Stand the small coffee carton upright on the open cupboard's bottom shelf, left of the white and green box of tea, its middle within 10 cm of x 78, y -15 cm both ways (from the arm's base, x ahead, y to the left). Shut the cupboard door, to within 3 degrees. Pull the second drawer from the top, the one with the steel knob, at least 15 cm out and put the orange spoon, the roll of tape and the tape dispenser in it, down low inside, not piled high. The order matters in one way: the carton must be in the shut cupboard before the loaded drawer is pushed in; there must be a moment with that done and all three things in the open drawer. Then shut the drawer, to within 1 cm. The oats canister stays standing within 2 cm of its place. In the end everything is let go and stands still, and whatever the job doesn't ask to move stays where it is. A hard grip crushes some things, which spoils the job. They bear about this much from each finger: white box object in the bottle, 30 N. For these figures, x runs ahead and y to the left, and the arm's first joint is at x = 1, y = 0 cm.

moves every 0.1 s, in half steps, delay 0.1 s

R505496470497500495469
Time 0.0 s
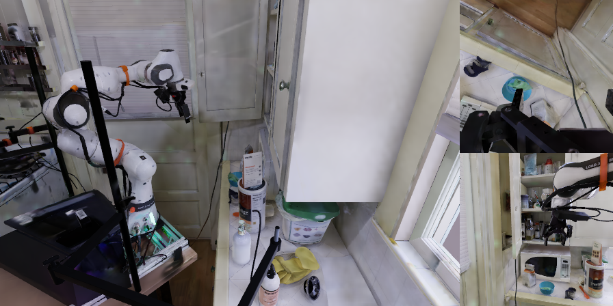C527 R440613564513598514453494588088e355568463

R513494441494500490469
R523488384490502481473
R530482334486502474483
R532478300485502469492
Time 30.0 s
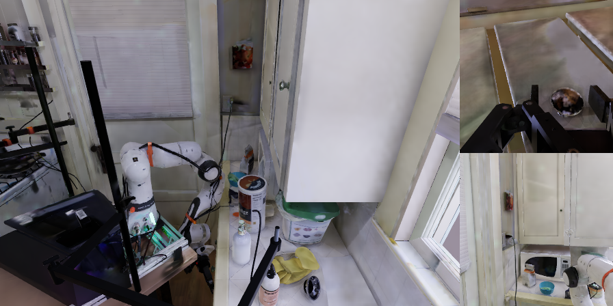C527 R477793452541526413501596529058e465657525

R501496502
R500496502
R500496502
R500496502500500502460
R500496502500500502460
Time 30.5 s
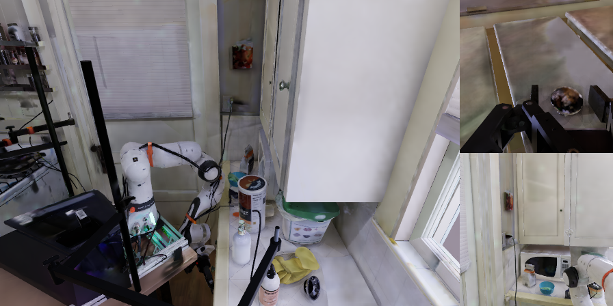C527 R477793452541527413501596530056e465657525

R500496502500500502460
R500496502500500500460
R500494500500500500464
R500492500500500500466
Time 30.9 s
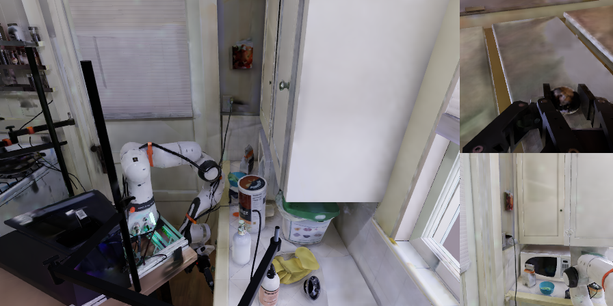C527 R477793452541527413500595530034e465657525

R500492500500500500466
R500492500500500500466
R500492500
R500492500
R500492500
R500492500
R492492500
R484492500
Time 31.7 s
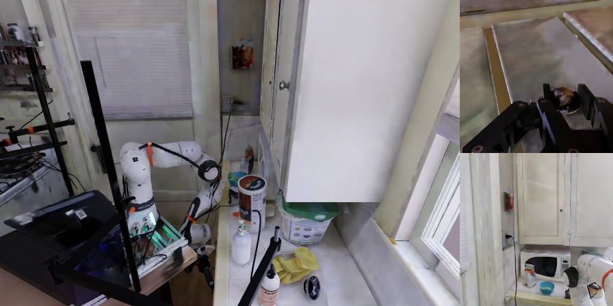C527 R477793452541528413500595530035e465657525

R457492499498506501490
R428492498497514503490
R399492499498522508490
R376492500498530510490
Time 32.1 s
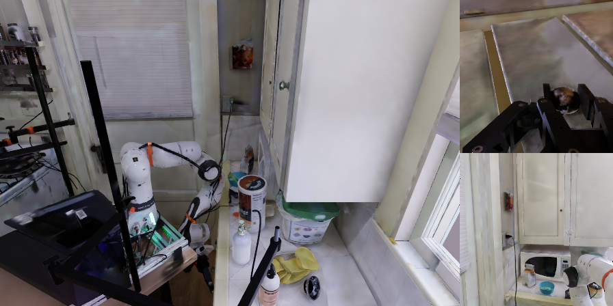C527 R475794452540528413500595531035e465657526

R364492499498534510490
R362492498498538510490
R383492499496534507490
R403492498496530507490
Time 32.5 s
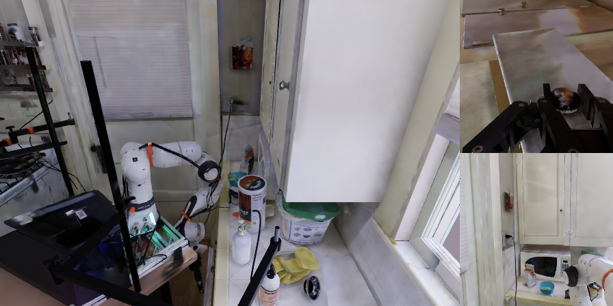C527 R460794453529530409499595531035e465657525

R435492498497522503490
R457492497495516503490
R470492496496512501490
R474492497496512501490
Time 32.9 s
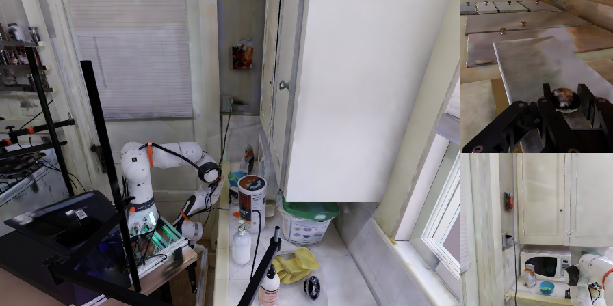C527 R453793453523530408499595531035e466657524

R474492497496512501490
R474492497496512501490
R476492498496510501490
R482492498496508501490
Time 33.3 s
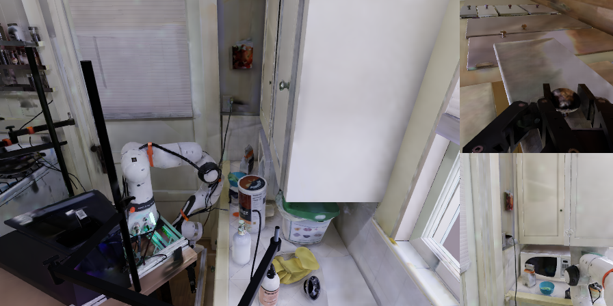C527 R451793453520530407500595531035e466657523

R492492498
R500492498
R505492497
R507492498
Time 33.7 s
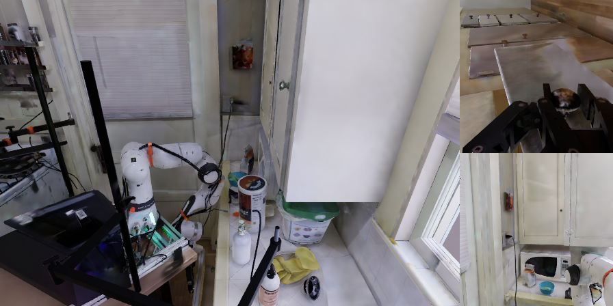C527 R449793453517530406500595531035e467657522

R509492498
R509492496
R507494498496496499518
R507494498496496499518
R504496501496496499518
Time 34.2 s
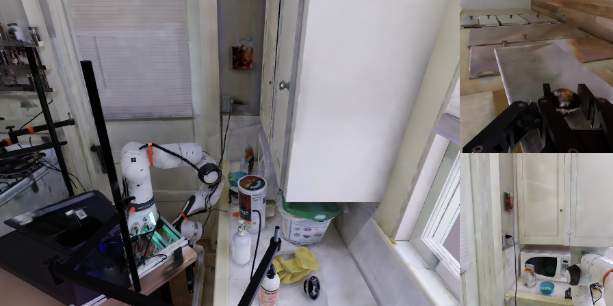C527 R449793453517530406500595530038e467657522

R500506508500498500510
R493506535
R485502560
R481484590504502499500
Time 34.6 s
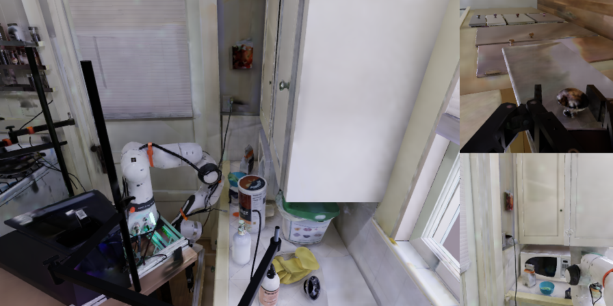C527 R448791454517526405501596527052e466656523

R480470612505504495500
R487454631506508491500e486442564
R495450641508512485500e485430568
R502448645511514482460
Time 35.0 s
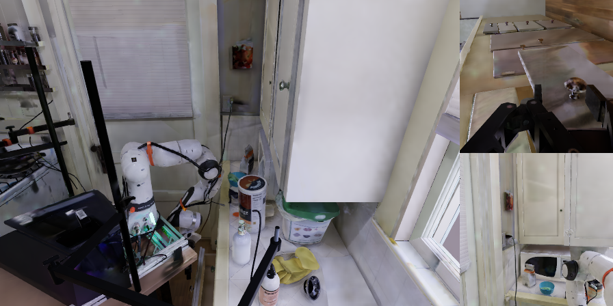C527 R444780470512521403506597522052e466649528

R506448646511516480460
R515458630518514478460
R525470614525514473461
R545490584538508471471
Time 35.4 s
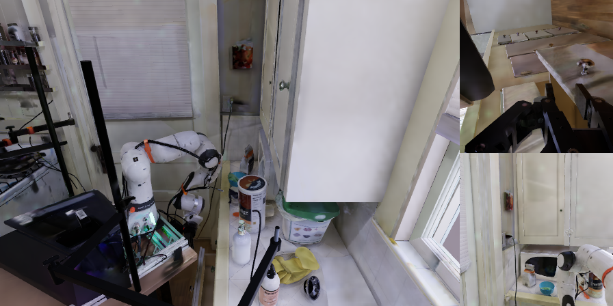C527 R444768488506520402514597521025e465638534

R559504560547504469480
R579526530564498467489e508390469
R596546512579492464500e511386449
R611558493589488465500
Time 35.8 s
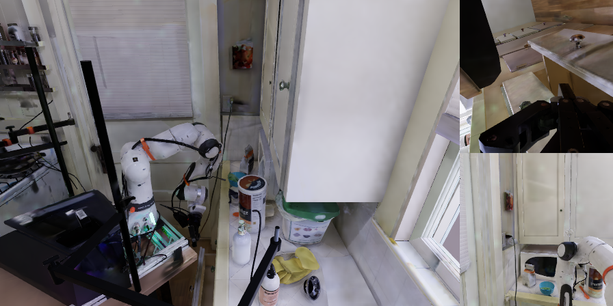C527 R452763495510533406528590535000e465624533

R614558483593486466500
R591552490583488474500
R564544502568490482500
R531538522550494492500
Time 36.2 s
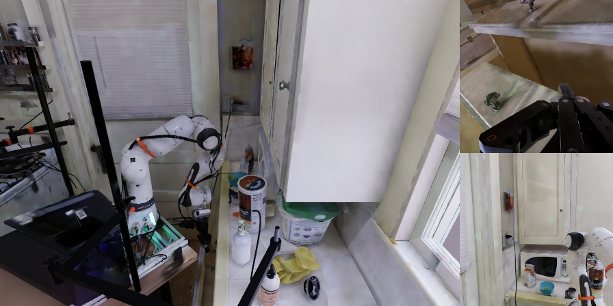C527 R469767488526559424538566565000e467611523

R511536538535494499500
R502536548526494503500
R500536548522494503500
R501536546522496503500
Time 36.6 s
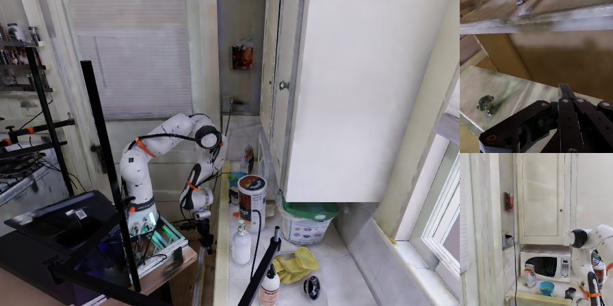C527 R472767486528565430540559571000e467607518

R503536544522496503500
R503534538517496504500
R501528527513498505500
R499524520509500504500
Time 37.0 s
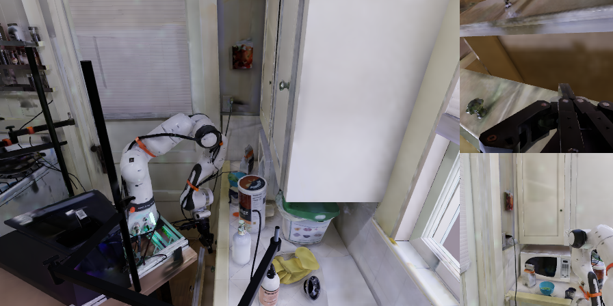C527 R472769490530569434539555574000e467607518

R495520513507500504500
R494514507
R493512502
R494508499
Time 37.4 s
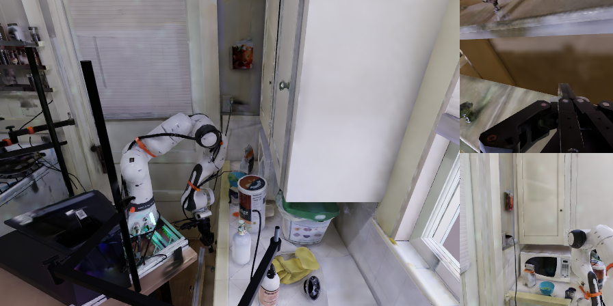C527 R473770492529572437537552577000e467607519

R496506499
R498504500
hold
hold
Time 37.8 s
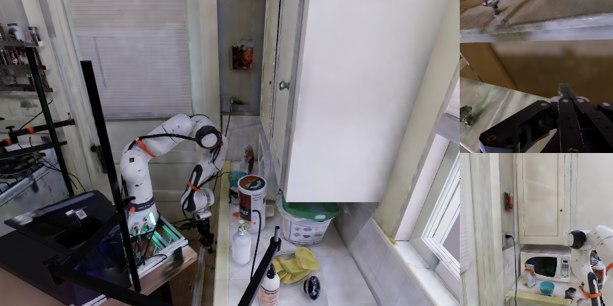C527 R472771492529572437537552577000e467608519

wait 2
R500512494
R499528487
R500558477
R498584467
R492588467
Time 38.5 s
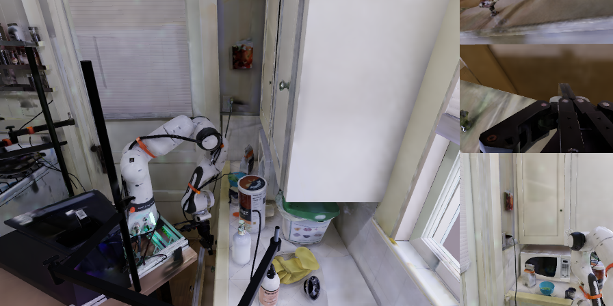C527 R472775490529572437537552577000e468612519

R485582471
R475558483e519562474
R469534492e514538470
R464514495501504502500
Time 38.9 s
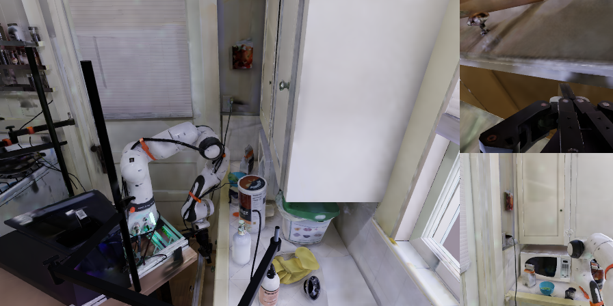C527 R469785487529572437537552577000e471622519

R459502498501508504500
R449496499503516513500
R428496500505524522500e514488437
R403496500510536535500e515484417
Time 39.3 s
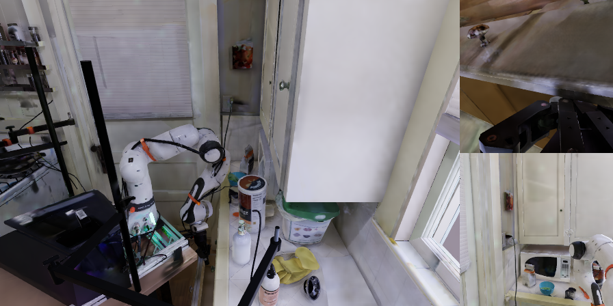C527 R466787486526573437539552576000e472624515

R384496503515544547500
R375494505519550554500
R372490507521552557500
R385488508517542548500
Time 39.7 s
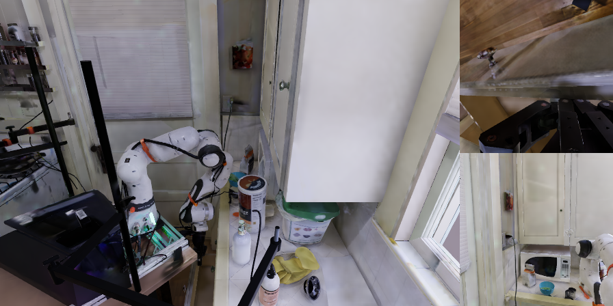C527 R455788486500579439544555571000e474623505

R397486509513530536500
R421484511508518525500
R441484512504510517500
R473472518501504513500
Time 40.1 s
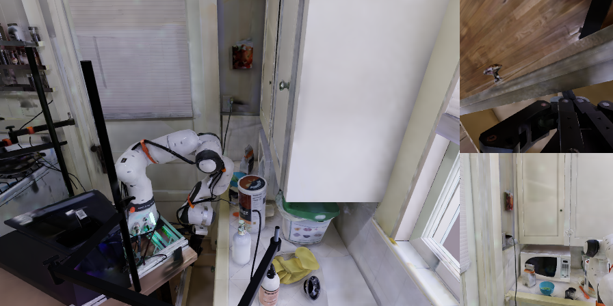C527 R445788486480581445547557568000e475623495

R500460525501502511500
R518424535502502509500
R531392541500500506500
R536348528501498502500
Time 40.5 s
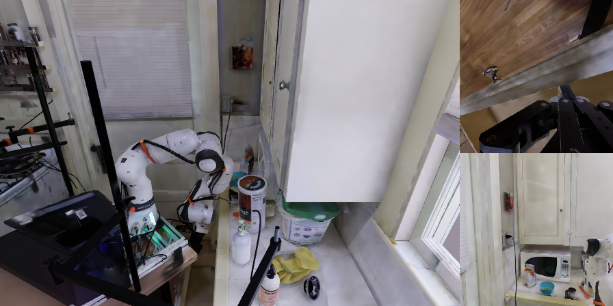C527 R446786490477582447547557568000e474619495

R532312510500496500500
R523286491499494498500e405280490
R514270477499494496500e374264491
R509262471500494494540
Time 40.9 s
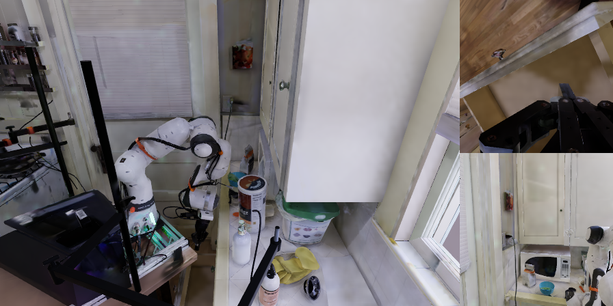C527 R453767496479584449548554569000e468600494

R505262472501494494540
R509268480504492491540
R515276483507492489533
R534296496515490483525
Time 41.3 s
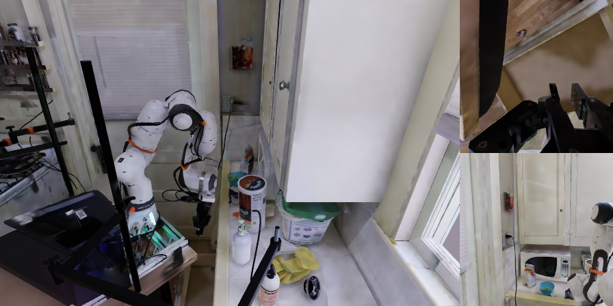C527 R459735496483586452549549572030e443570495

R551314509522488477516
R576338525532486471507
R593358538539486467500
R607384544547486460500
